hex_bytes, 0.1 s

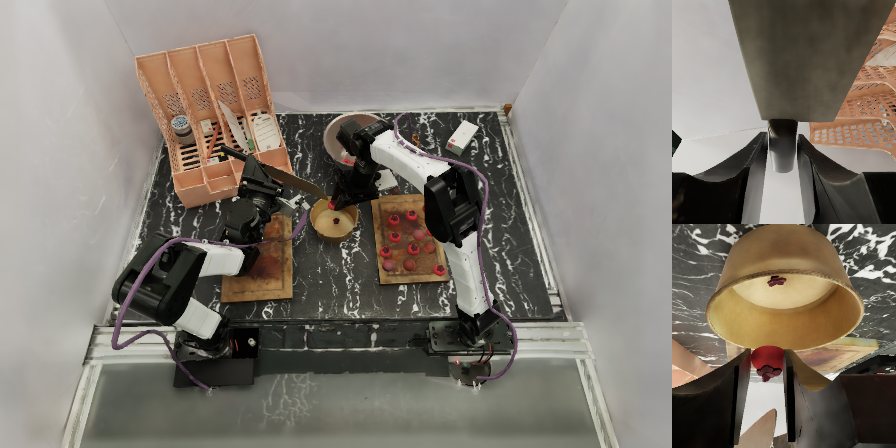R 4 876 547, -21 97 -9, 27 -3 -96, 26. L -207 747 578, 13 -4 99, -31 95 8, 22. Camera 971, -1 88 48, 100 1 0

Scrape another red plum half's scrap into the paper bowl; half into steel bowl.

7F98098097FB7FA807BC6800800800800800800FFF
